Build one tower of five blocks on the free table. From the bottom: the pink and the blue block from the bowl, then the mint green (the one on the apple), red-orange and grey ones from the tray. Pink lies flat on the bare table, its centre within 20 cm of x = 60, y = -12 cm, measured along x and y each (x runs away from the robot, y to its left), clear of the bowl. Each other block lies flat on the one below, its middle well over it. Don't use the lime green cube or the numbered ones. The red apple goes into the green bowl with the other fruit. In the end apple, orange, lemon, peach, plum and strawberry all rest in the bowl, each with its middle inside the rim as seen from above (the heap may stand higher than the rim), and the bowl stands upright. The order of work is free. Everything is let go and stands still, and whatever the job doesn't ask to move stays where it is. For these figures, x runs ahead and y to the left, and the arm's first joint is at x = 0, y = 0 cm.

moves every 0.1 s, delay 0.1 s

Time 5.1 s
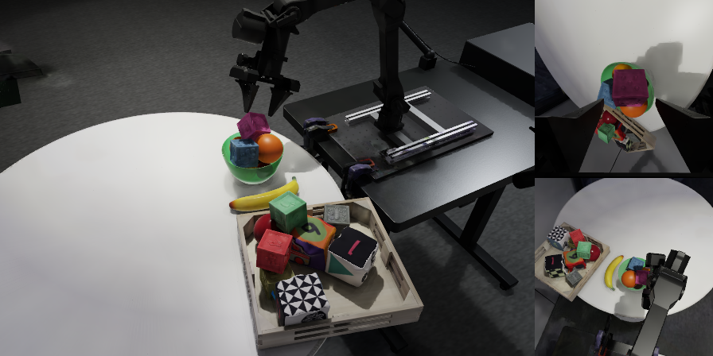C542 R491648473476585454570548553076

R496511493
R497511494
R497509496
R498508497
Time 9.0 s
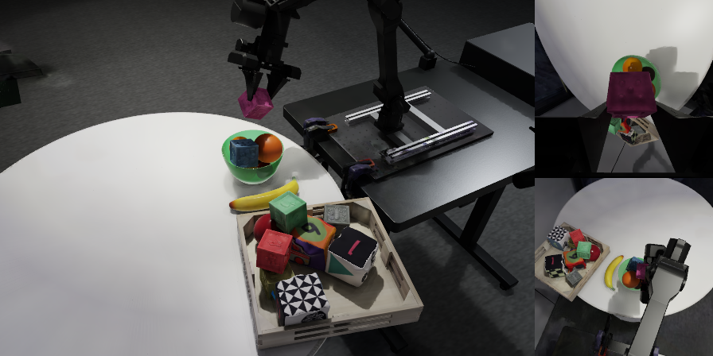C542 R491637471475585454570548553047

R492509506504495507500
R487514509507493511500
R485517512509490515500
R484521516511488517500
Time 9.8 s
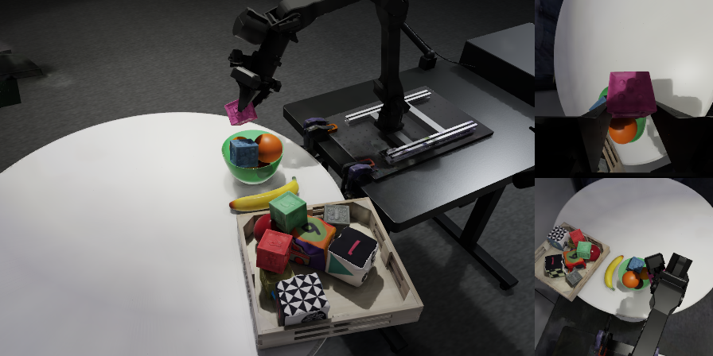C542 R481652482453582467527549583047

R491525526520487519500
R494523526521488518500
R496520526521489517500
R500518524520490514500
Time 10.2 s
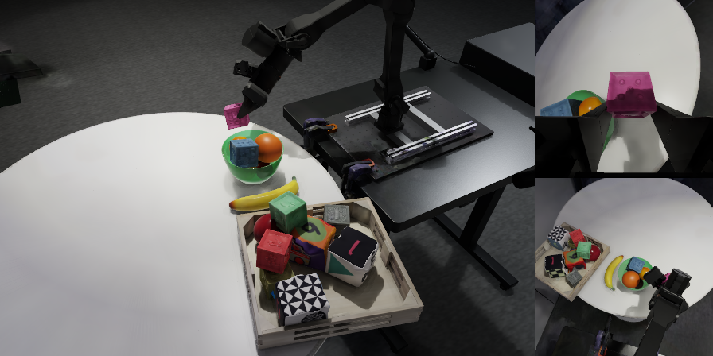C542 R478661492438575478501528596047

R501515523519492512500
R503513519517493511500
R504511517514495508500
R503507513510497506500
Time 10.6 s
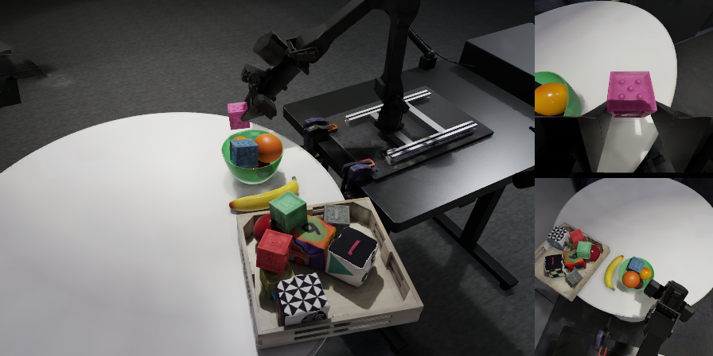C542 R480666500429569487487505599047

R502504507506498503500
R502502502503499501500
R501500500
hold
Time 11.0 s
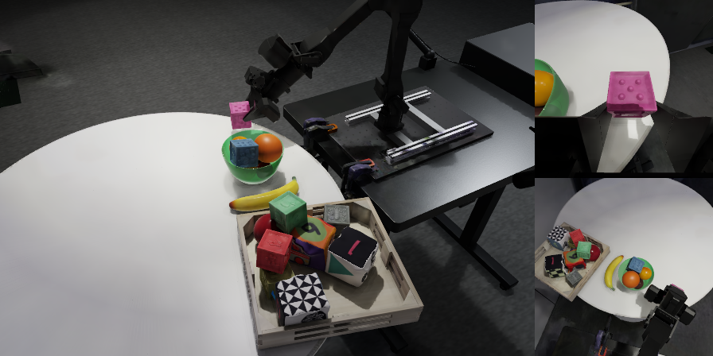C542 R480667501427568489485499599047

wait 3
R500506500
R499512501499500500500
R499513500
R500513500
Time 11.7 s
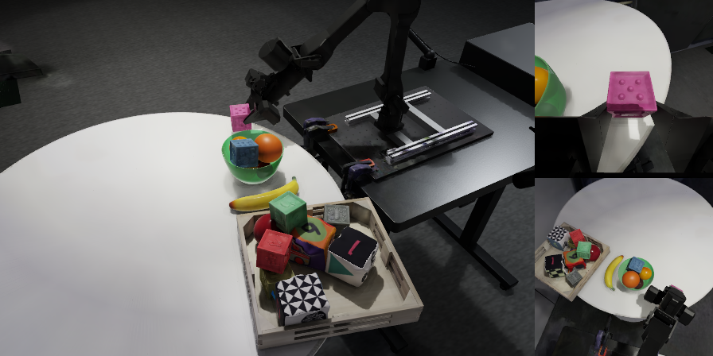C542 R480670502427568489485499599047

R500513500
R500512500
R499508500
R499506499
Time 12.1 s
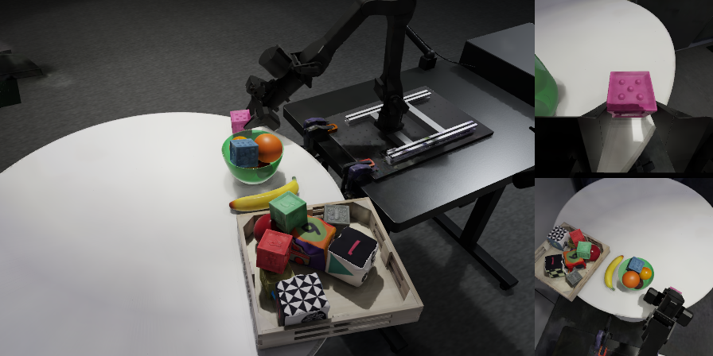C542 R480674502427568489485499599047

R500506499
R500504500
R500504500
R500502500
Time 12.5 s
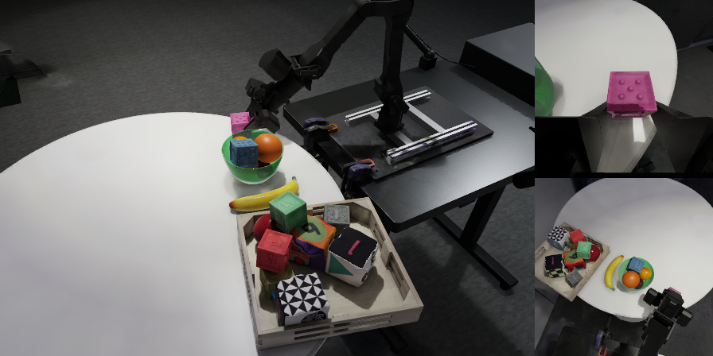C542 R480676502427568489485499599047

R500501500499500499520
R500501500500500499520
R500500500500500500512
hold
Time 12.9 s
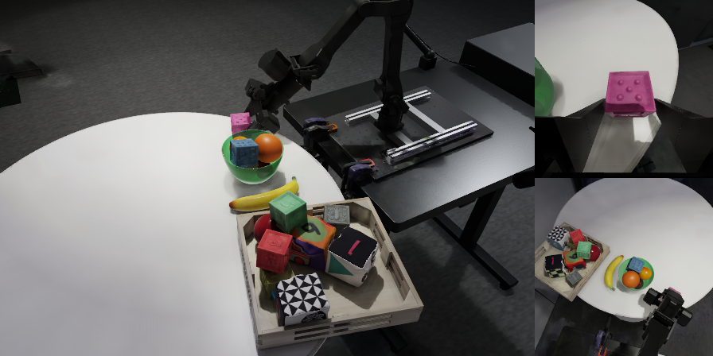C542 R480676502428568489485500599067

hold
hold
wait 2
R503496500500500500507
R505491501500500499507
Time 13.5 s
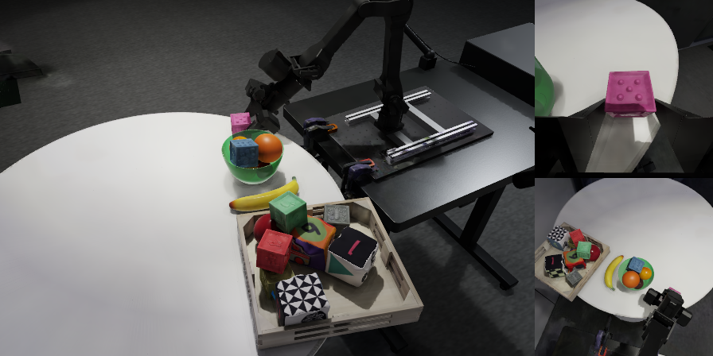C542 R480676502428568489485500599067

R506488501
R507487501
R507487501
R504492501
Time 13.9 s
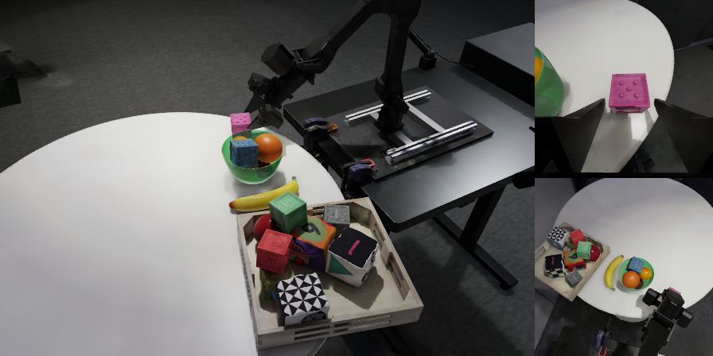C542 R483671502428569489484500599072

R504491501
R506489501
R507486502
R504492501
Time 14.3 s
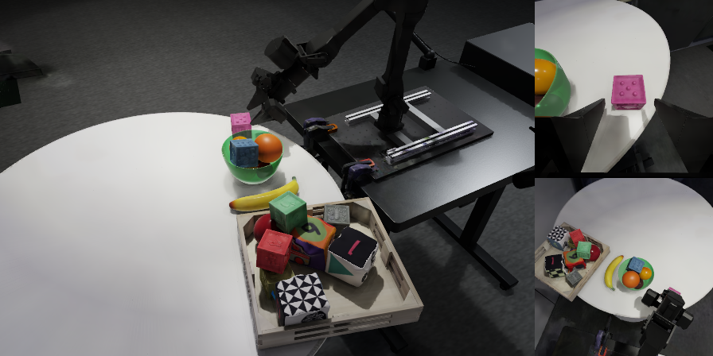C542 R485667502428569489484500599072

R504492501
R506489501
R507486501
R504491500
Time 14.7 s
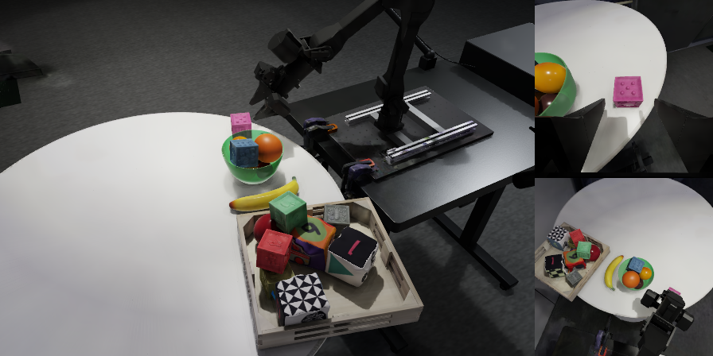C542 R487663503428569489484500599072

R501496500
hold
hold
R497496492498498500500
R493488468493494499500
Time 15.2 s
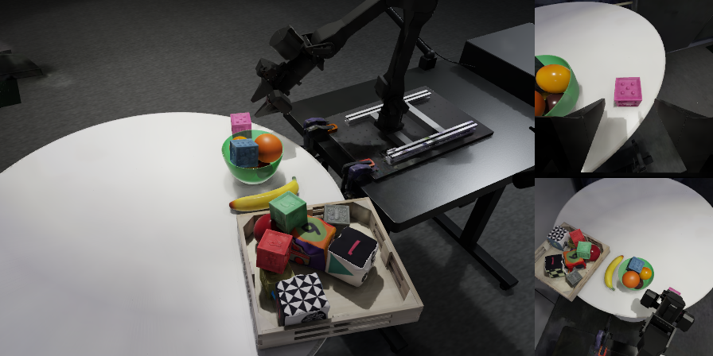C542 R487662502428569488484500599072

R491476438487489497500
R495467416483485494500
R502466411483483492500
R508471424485486492500
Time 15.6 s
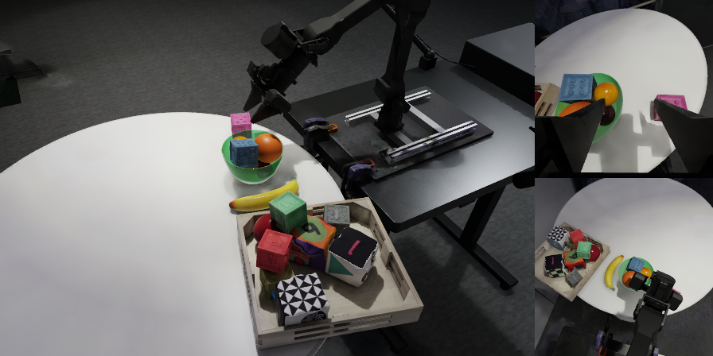C542 R485651473438568462468522592072

R509481450490491495500
R504492480496496498500
R500499496
hold
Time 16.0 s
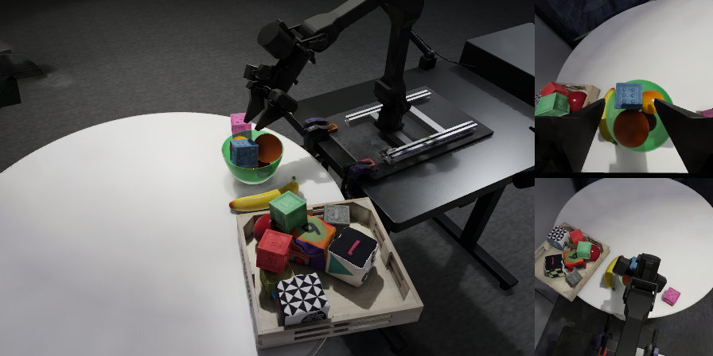C542 R487646460444567451462531587072

hold
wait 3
R497503497501501499500
R492507494501502497500
R492507492501502497500
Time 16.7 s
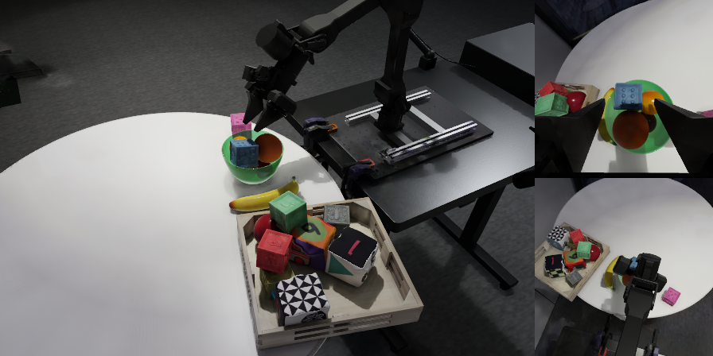C542 R486648459445569452463531588072

R492507493
R492507492
R492508492
R492508493
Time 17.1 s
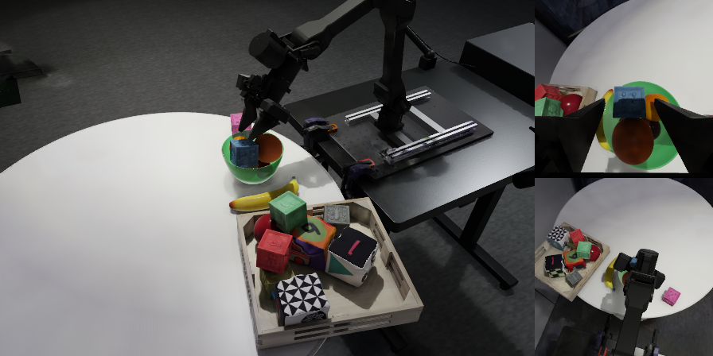C542 R483652456446570454464531588072

R491509493
R492509493
R494507494
R495506495
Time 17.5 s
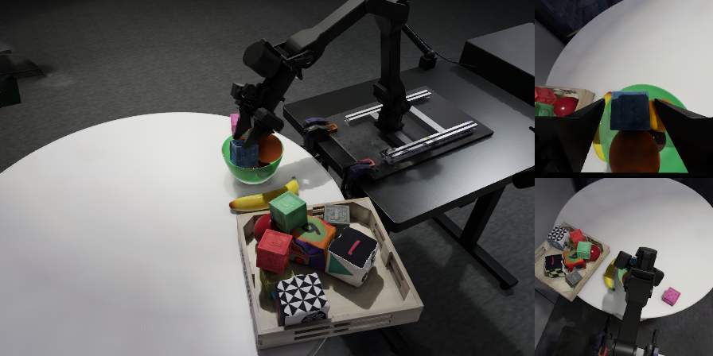C542 R480655454446570454464531588072

R496502497499501500495
R498501498499501500495
R499500499500500500492
R499499499500500500492
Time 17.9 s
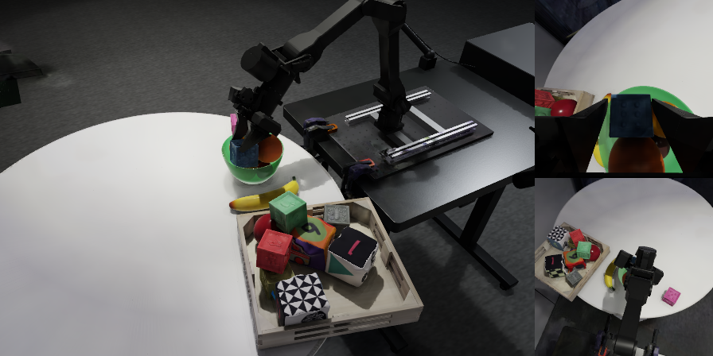C542 R479656453446570454465531588065

R500500500500500500492
R500499499500500501492
R500500500500500500492
R500499500500500500492
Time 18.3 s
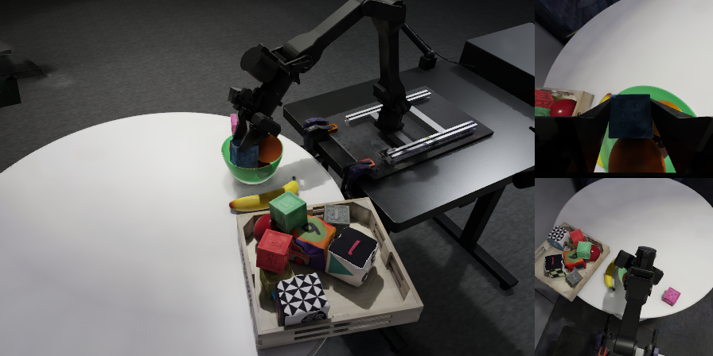C542 R479657453446570454465531588046

R500499500500500500492
R500499500500500500495
R499500501500500500492
R500500500500500500495
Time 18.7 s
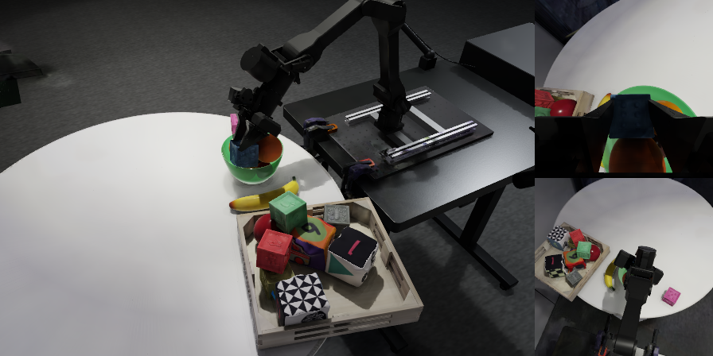C542 R479656453446570454465531588043

R500500499500500500495
R500497500500500500506
R500493499
R499490500
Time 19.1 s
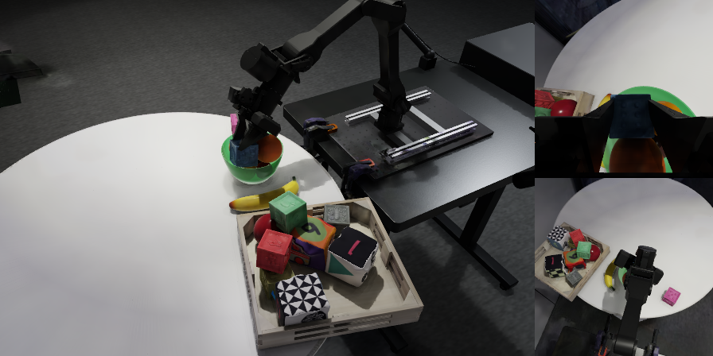C542 R478656453446570454465531588043

R499487499
R500485498
R500490499
R500491499
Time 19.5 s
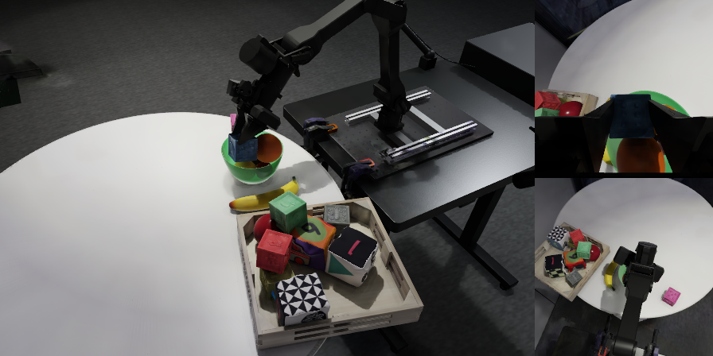C542 R478650452446570454465531588043

R500488499
R500484498
R500491499
R500491499
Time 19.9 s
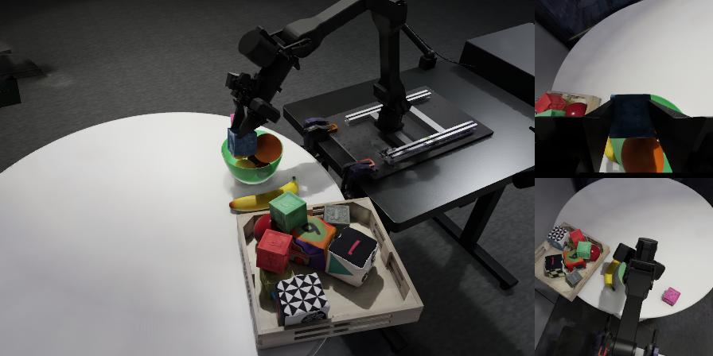C542 R478646452446570454465531588043

R500488499
R500484500
R500491500
R500497500
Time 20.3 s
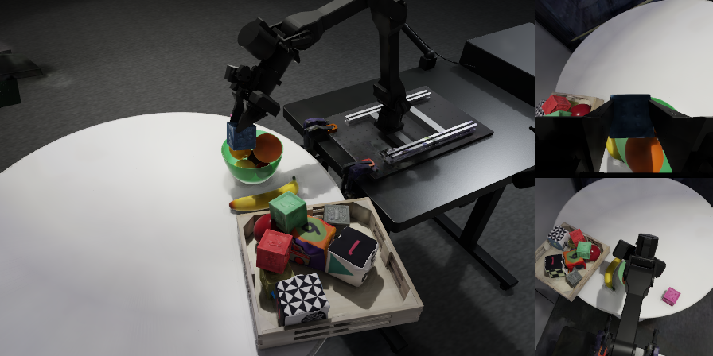C542 R478641451446570454465531588043

hold
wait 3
R496502514503502500500
R487508551511508499500
R483514593520513497500
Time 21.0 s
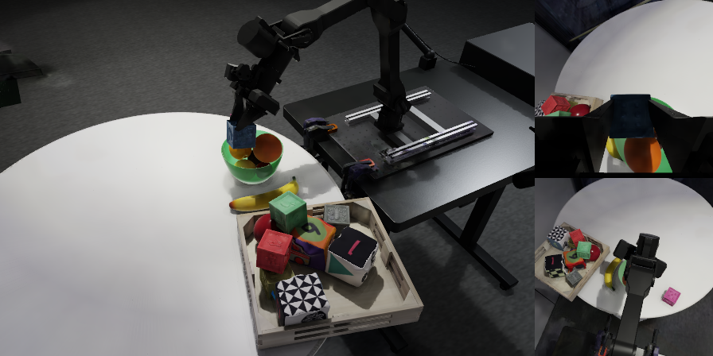C542 R477642455445571457467529590043

R488515616524515495500
R500514608523513493500
R506508573515509494500
R504503530507503498500
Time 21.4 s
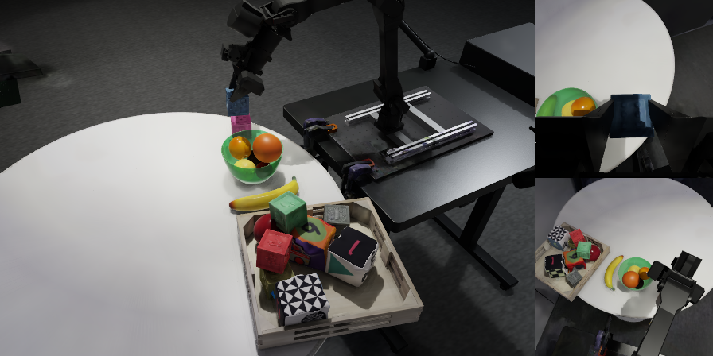C542 R473647496446583490485502599043

R501501505
hold
hold
hold
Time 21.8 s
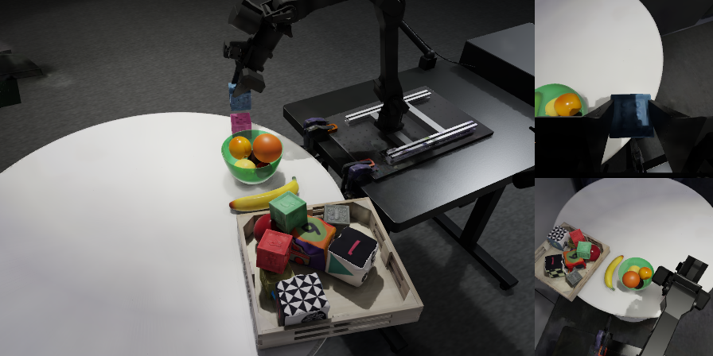C542 R474648500446584493486499599043

hold
R500505501
R499511500
R500510500
R499509499
R499512499
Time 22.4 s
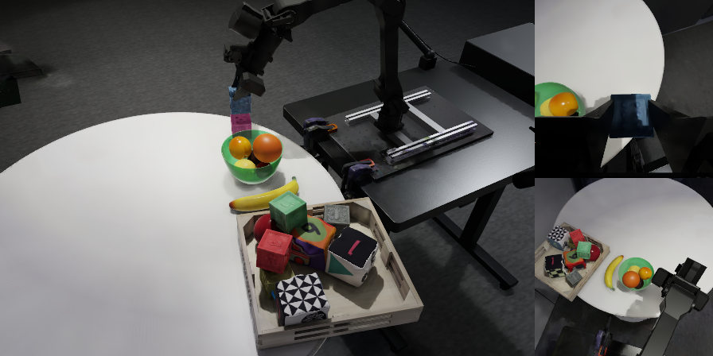C542 R474651500446584493486499599043

R500509500
R500510500
R500512500
R499509499
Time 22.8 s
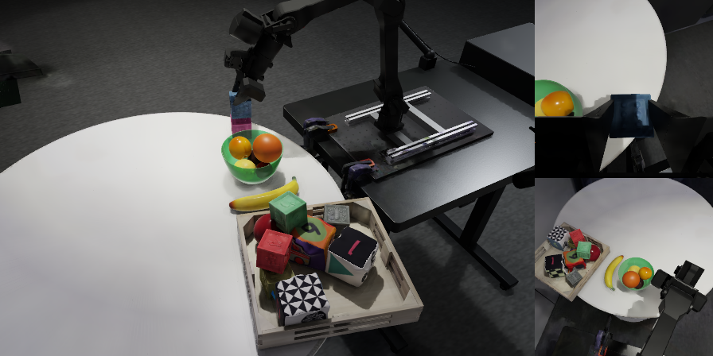C542 R474655500446584493486499599043

R499506500
R500505500
R500505499
R500505500
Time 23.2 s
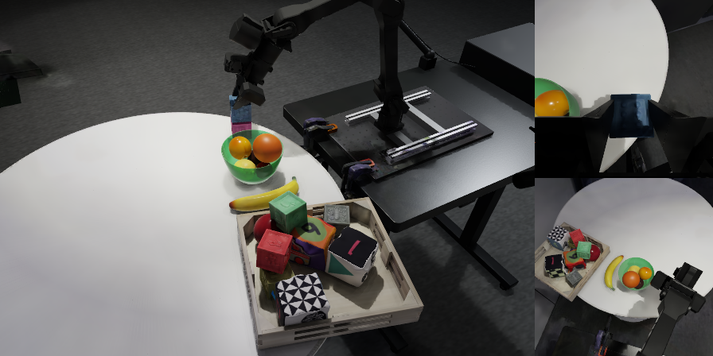C542 R474658500446584493486499599043

R500503500
R500503500
R500502500499499500524
R500501499499499500524
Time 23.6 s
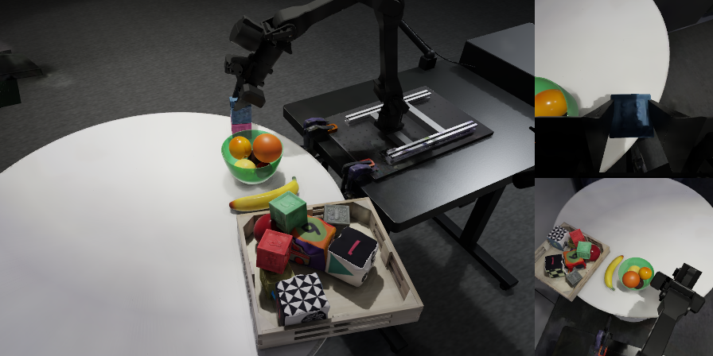C542 R474658500446584493486499599047

R500501500500500500515
hold
hold
hold
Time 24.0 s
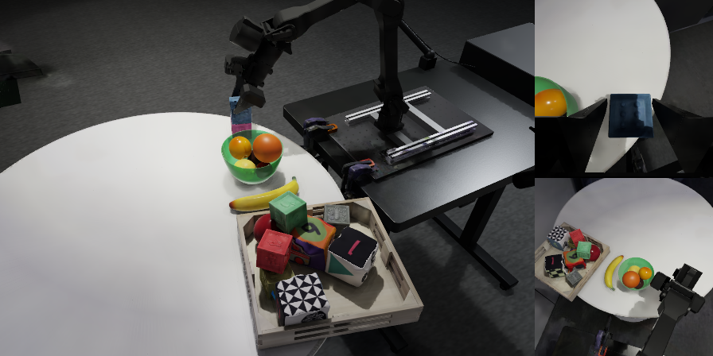C542 R474659500446584493485499599066

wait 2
R503496500500500500510
R505491501500500500510
R507488501500500500506
R508488501
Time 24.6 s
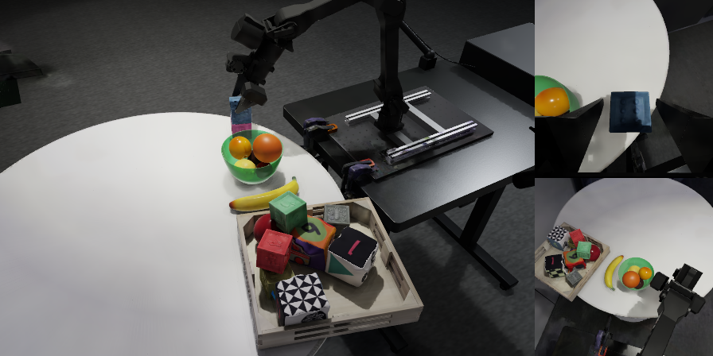C542 R475657501446584493485499599077

R508489501
R508489501
R508488501
R507488501
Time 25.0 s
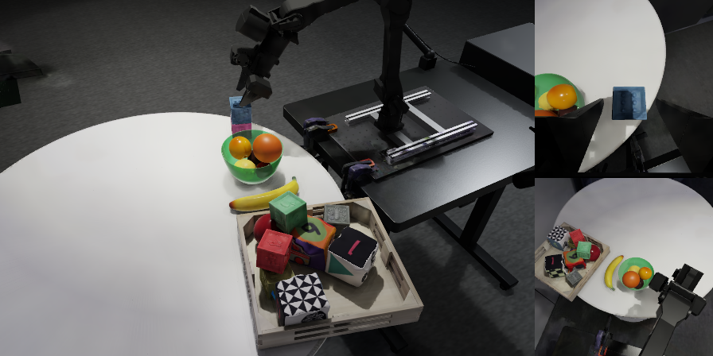C542 R479651501446584493485499599077

R504493500
R502498500
hold
hold
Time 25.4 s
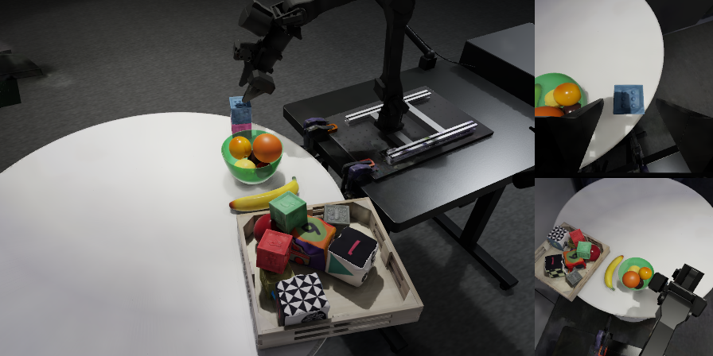C542 R480650501446584493485499599077

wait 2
R499499494500499500500
R497498476499496500500
R496494452498492500500
R498493429496489499500
R505491410495486499500
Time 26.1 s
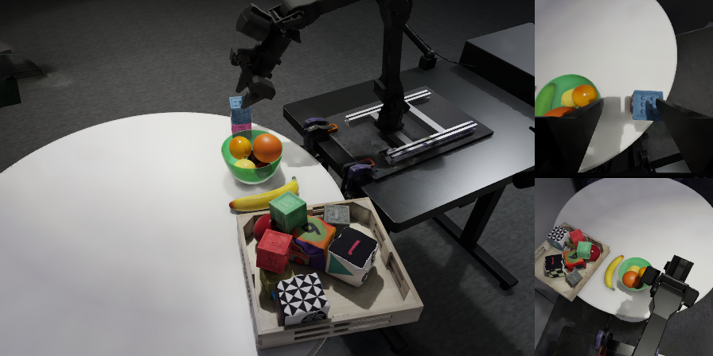C542 R479648484448584485476502597077

R514492398495484499500
R526493391495484499500
R538494391495484498500
R549496397495484498500
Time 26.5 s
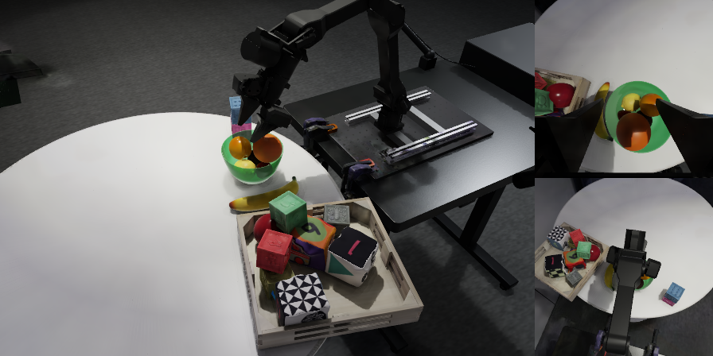C542 R489646441455583468455509589077

R555497408496485498500
R554498424497487498500
R544498445498490498500
R528500468499494499500
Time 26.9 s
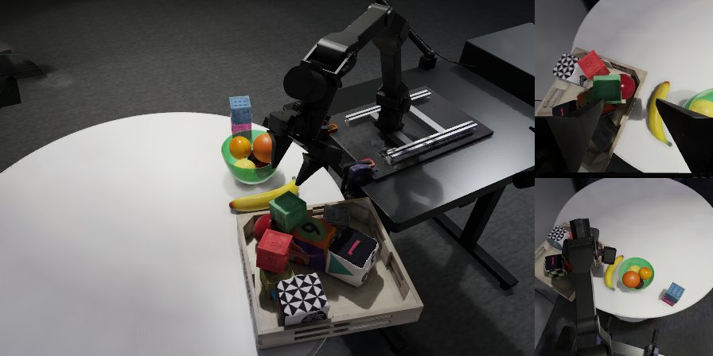C542 R509645410464583457439514578077

R511500488
R502500498
hold
hold
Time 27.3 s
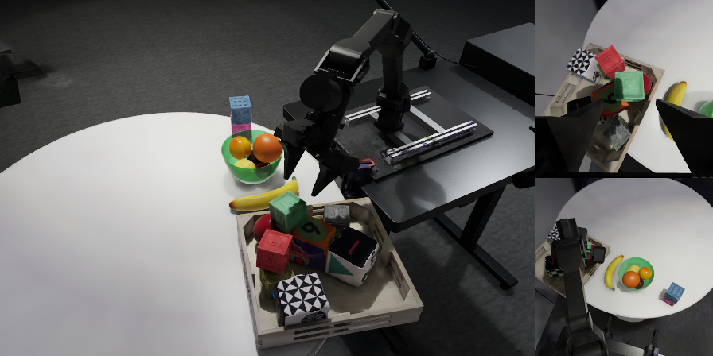C542 R512646407465583457438514577077

hold
hold
R498505497
R495509494501500499500
R495511494
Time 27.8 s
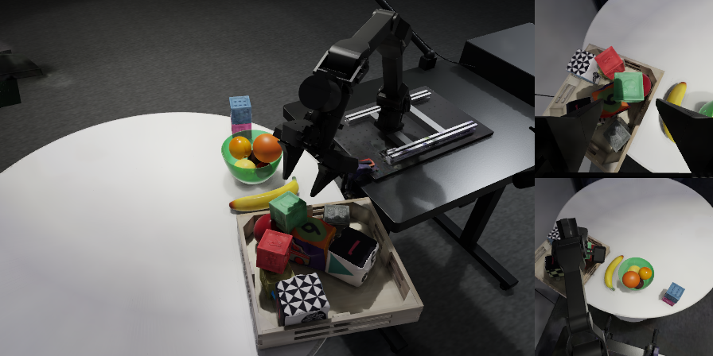C542 R511647406465583457438514577077

R495511494
R495512493
R495512493
R496511494
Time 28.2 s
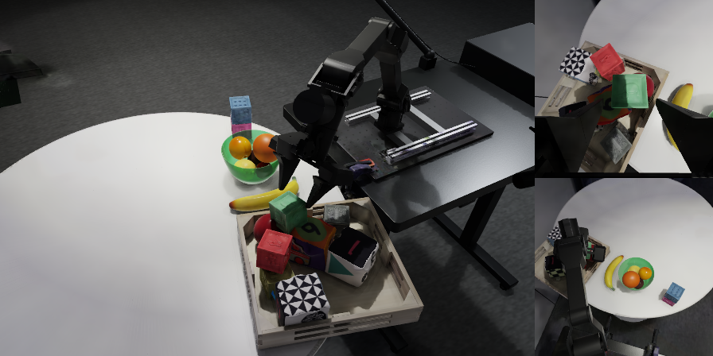C542 R509651404465584458438514578077

R496510494
R495511494
R496508496
R498507497
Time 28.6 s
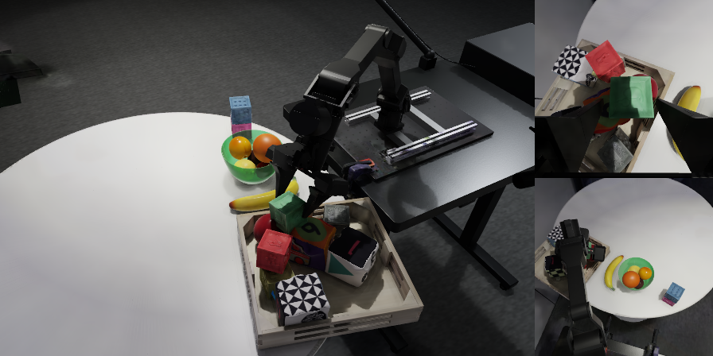C542 R508655401465584458439514578077

R498507496
R498506497500499500495
R499504498500499499495
R500502500500500499492
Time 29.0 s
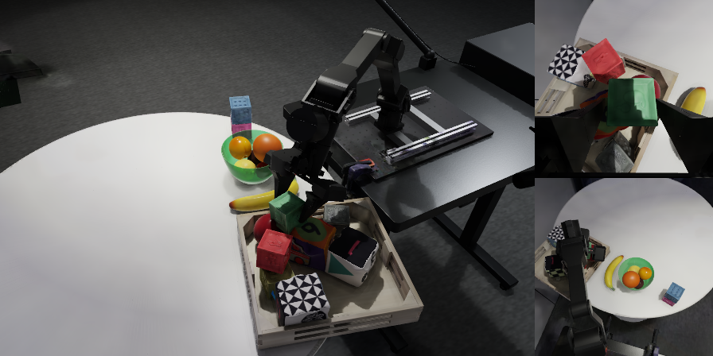C542 R507658400466584457438514577069

R500502500501500500492
R500502500501500500495
R500501500500499500492
R499500500500500500492
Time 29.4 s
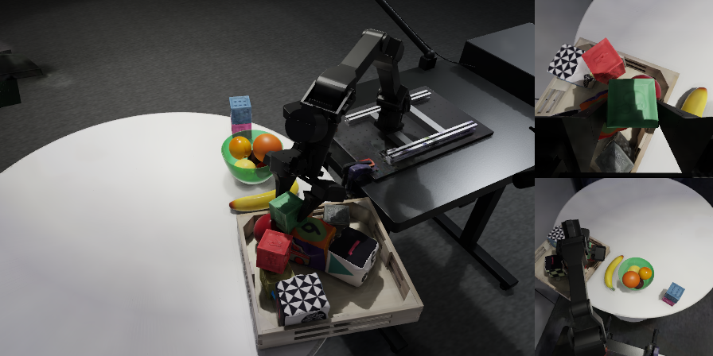C542 R507658400466584458438514577054

R501500500500500500492
R500500500500500500492
R500501500500500500492
R500500500500500500492
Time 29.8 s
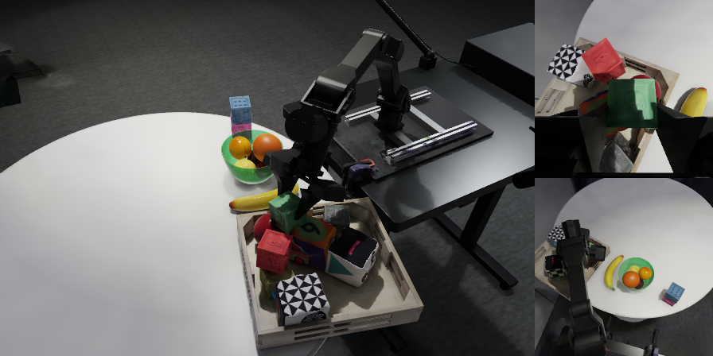C542 R507658400466584457438514577045

R500500500500500500492
R500500500500500500495
R500500500500500500492
R501501499500500500495
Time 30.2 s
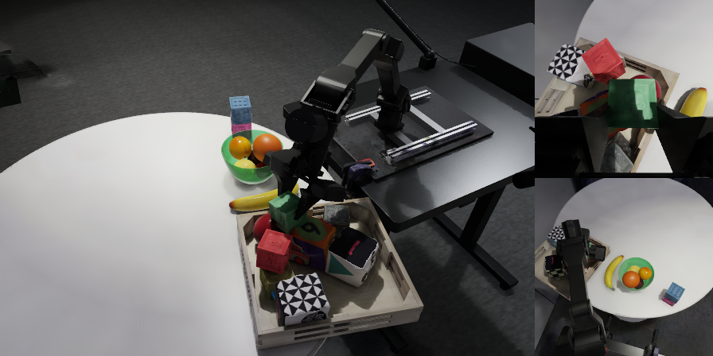C542 R507658400466584457438514577043

R500500500500500500495
R499497501500500500506
R501495501
R502489502
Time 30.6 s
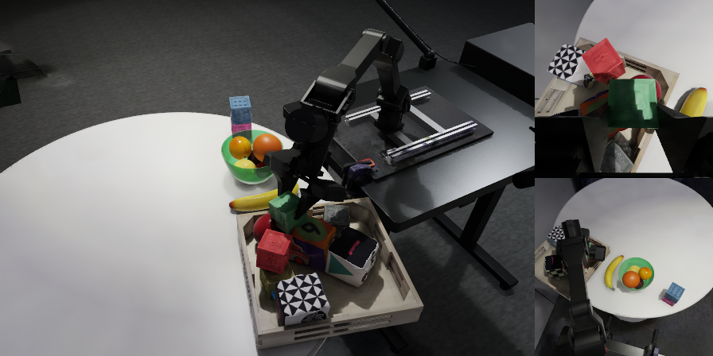C542 R507658400466584458438514577042

R502485502
R502483502
R502484502
R501490501
